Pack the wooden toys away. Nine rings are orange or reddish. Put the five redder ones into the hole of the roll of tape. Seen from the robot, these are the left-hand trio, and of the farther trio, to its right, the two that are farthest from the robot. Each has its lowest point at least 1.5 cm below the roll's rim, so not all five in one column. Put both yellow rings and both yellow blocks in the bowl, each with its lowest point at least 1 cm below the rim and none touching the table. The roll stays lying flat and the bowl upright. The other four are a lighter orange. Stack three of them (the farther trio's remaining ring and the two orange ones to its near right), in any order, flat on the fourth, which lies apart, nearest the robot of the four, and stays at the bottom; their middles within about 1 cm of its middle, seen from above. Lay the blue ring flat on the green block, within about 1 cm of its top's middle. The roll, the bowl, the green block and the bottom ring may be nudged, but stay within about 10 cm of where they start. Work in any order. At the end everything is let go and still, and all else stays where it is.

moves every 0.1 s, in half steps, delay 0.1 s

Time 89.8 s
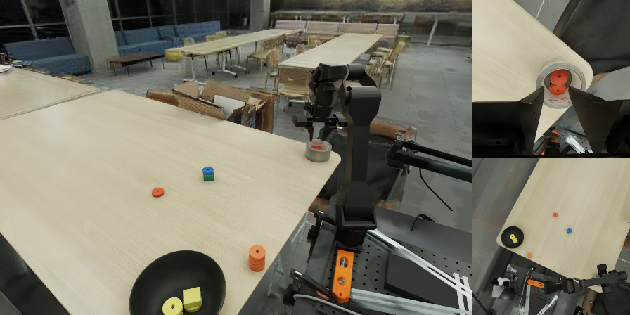C531 R571608463500600501600500504039

R384496449508468501500
R371500445511464502500
R371502445511466502500
R371500445511466504500
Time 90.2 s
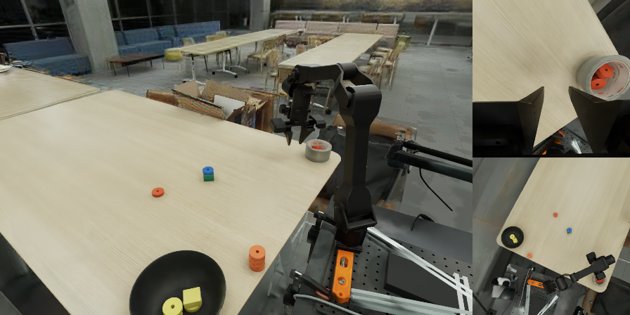C531 R547608453497600508596500528039

R369500445511466504500
R369498443511464504500
R371498443509464505500
R371498443509464507500
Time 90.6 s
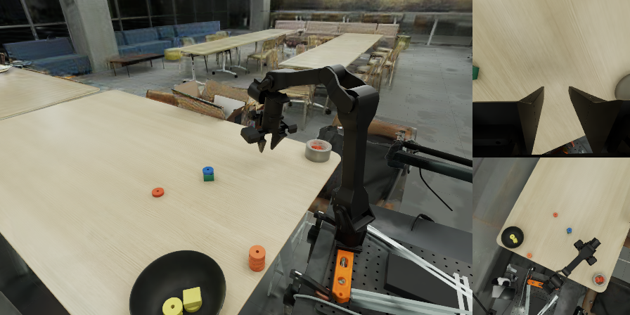C531 R523608443493599513588500548039

R369498445509466507500
R369498445509466507500
R369496445509466507500
R369496443508464509500
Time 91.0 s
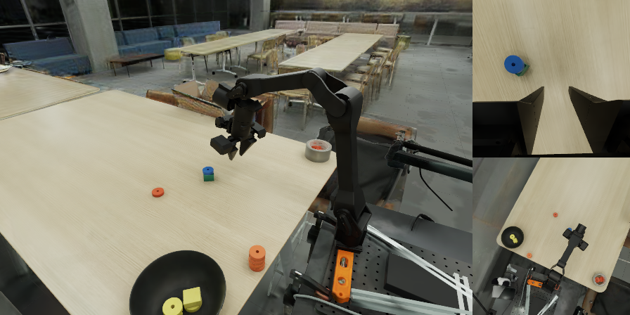C531 R497608432485597516573500568039

R369496443508464509500
R369496443508466509500
R369496443506466509500
R369494443506464509500
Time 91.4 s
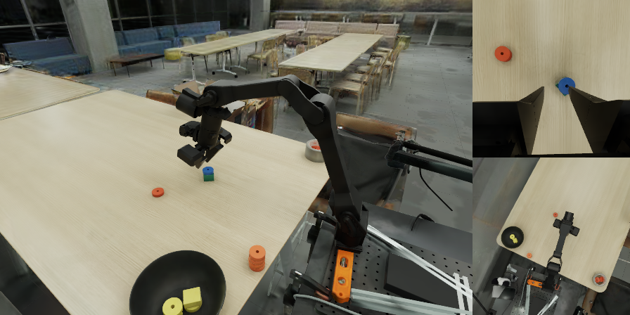C531 R470607420475595516554500584039

R371494445506464509500
R384510449504468510500
R399528454504472510500
R436538472503484506500
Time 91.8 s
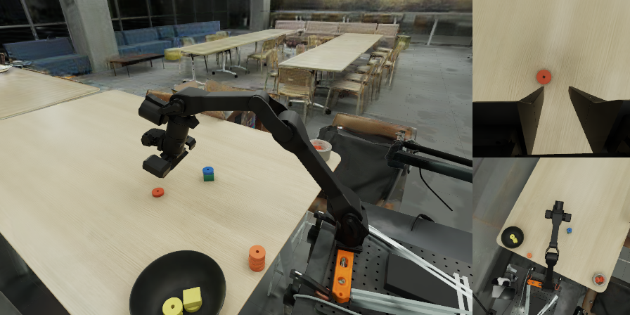C531 R446609409465593512533500595039

R465540486500492502500
R487522496
R496508501
hold
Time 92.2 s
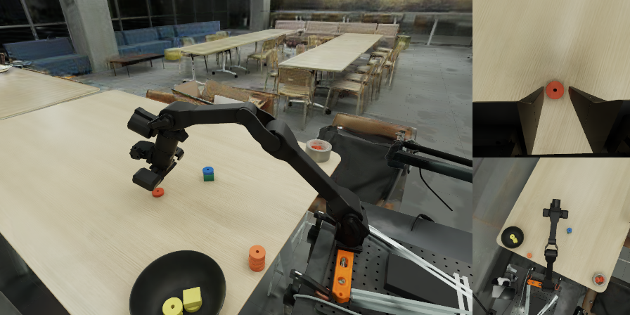C531 R439616407463592510527500596039

hold
R500512500500500500509
R498526500500500502509
R498534500500500500505
R500534500
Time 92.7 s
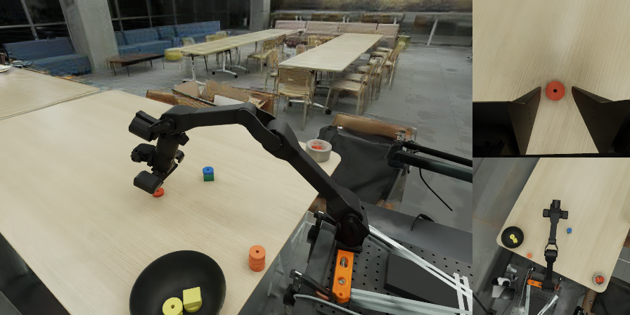C531 R439620407463592510527500596050

R500520500
R500514500
R500506500
R500504500
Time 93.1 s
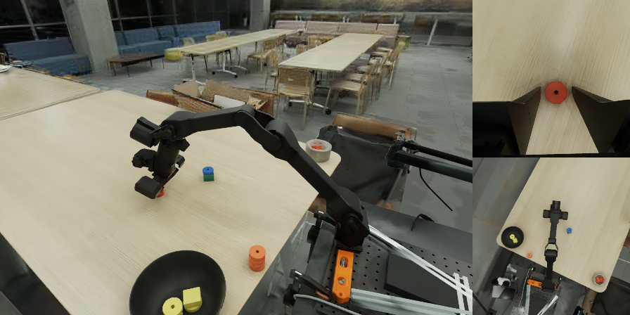C531 R439622407463592510527500596050

hold
hold
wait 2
R500500500500500500460
R500498500500500502460
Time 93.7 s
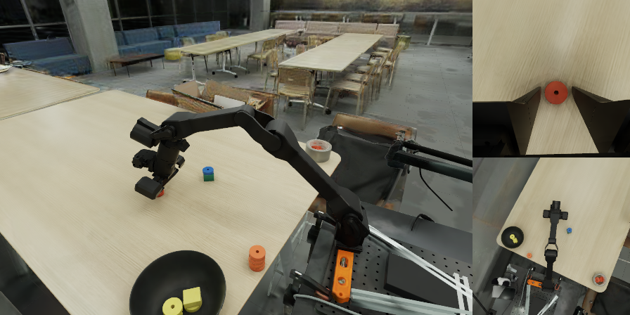C531 R439623407463592510527500596042

R500500500500500500466
R500502500500500500470
R504480501500502500470
R513462502500502500470
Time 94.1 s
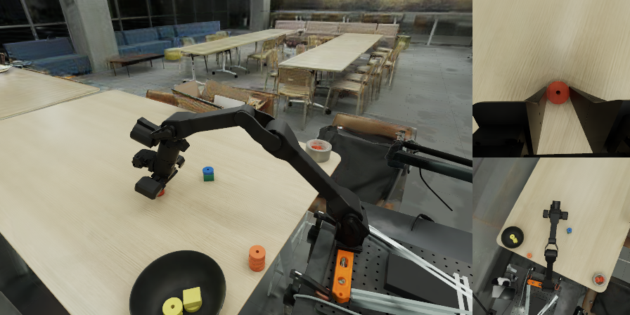C531 R439622407463592510527500596031

R543434515500512500490
R572418528500520500490
R607428543500528500490
R626444549500534500490
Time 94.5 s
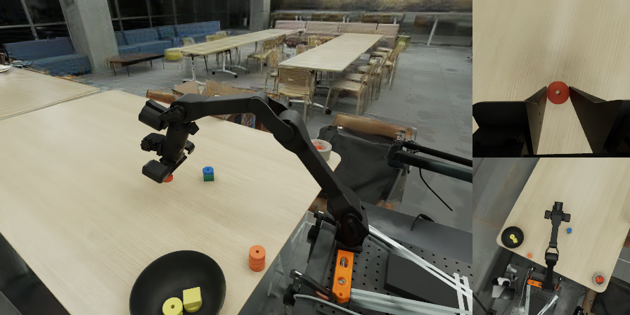C531 R452607412465592514538500593031

R635476552498536500490
R633494552500538500490
R633504552500538498490
R633504552500536498490
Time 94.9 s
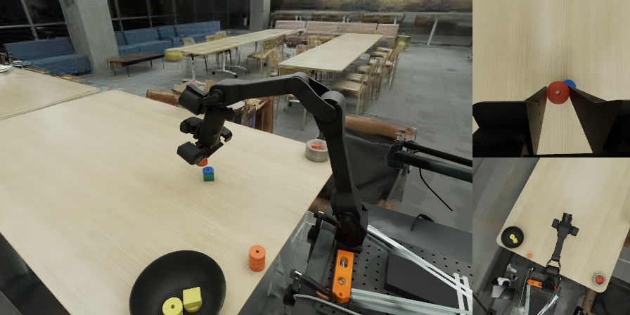C531 R476604422469593522558500581031

R635504552498536500490
R635504554500538500490
R635502552500538500490
R633500552500536500490
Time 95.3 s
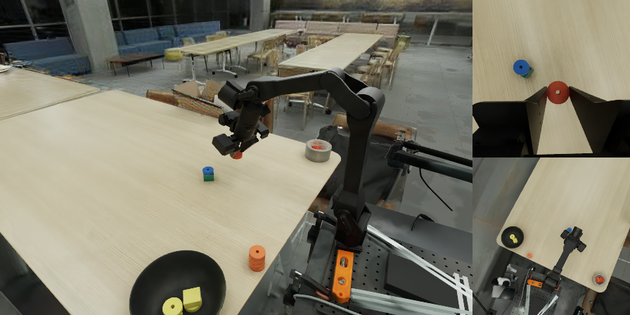C531 R503604432476593529577500563031

R635502552500536500490
R635502552500536500490
R635502552500536500490
R635500552500536500490
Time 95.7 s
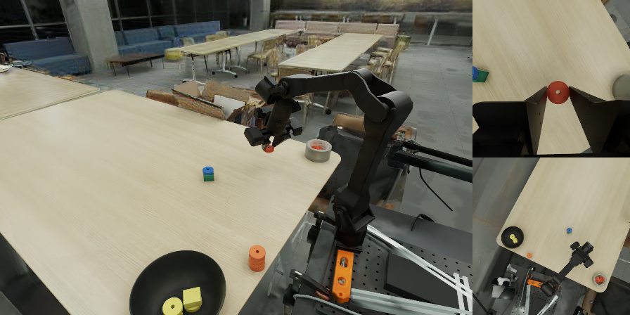C531 R531604443485593534591500541031

R635500552500536500490
R633500552500536500490
R632500550500536500490
R628498551500536500490
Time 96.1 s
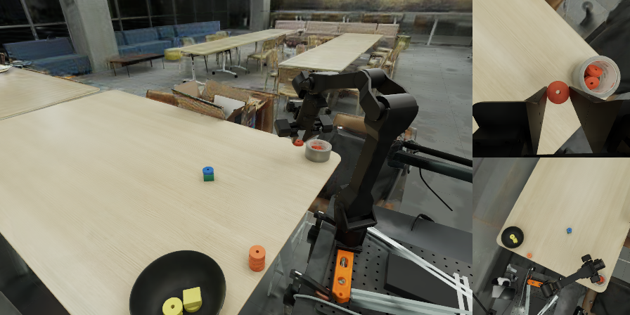C531 R558604454494593537599500516031

R602502541500528500490
R578508531500520500490
R540524518500510500490
R515538507
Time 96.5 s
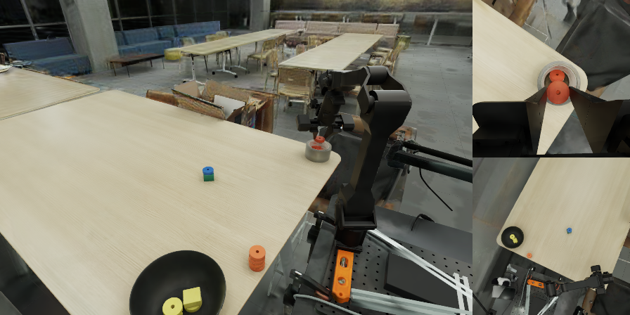C531 R578606461501593537600500497031

R500536502
R500526500
R500512500
R498506500
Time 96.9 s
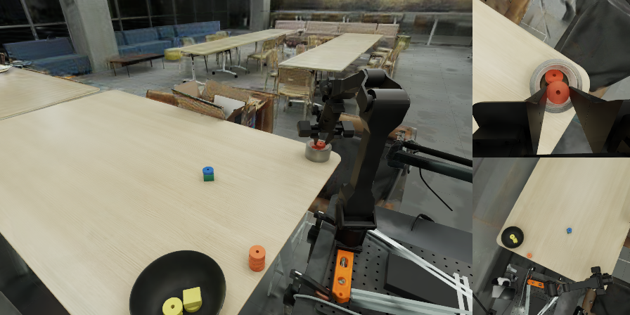C531 R578611462501593537600500497031

hold
hold
R500500500500500500514
R500500500500500500511
R501480492500500500510
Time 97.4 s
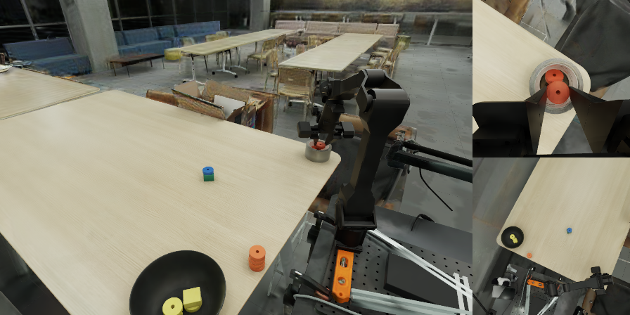C531 R578611462501593537600500498037

R499462482
R498438456
R498426431
R500440441
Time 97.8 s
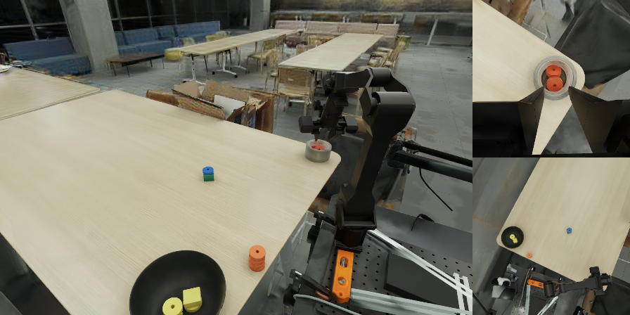C531 R578603456501593537600500498039

R500460464
R499484484
R499494494
hold
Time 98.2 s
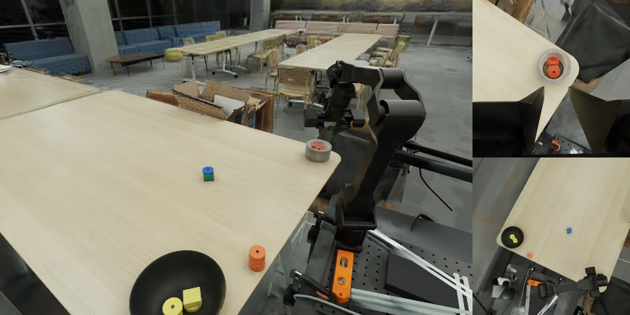C531 R578596449501593537600500498039

hold
hold
hold
hold
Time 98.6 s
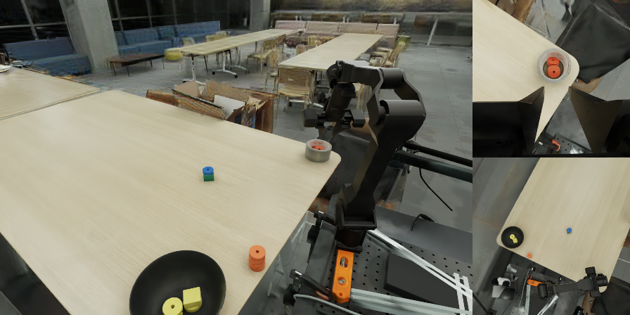C531 R578596449501593537600500498039

hold
hold
hold
hold
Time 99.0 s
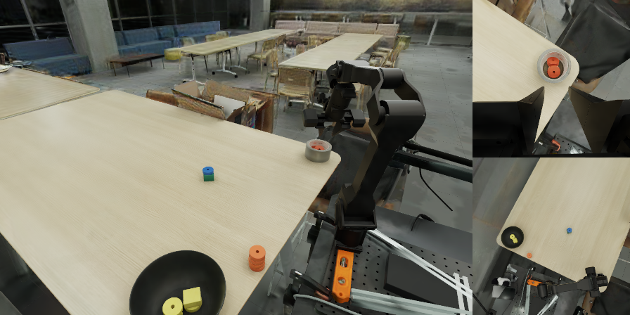C531 R578596449501593537600500498039

hold
hold
hold
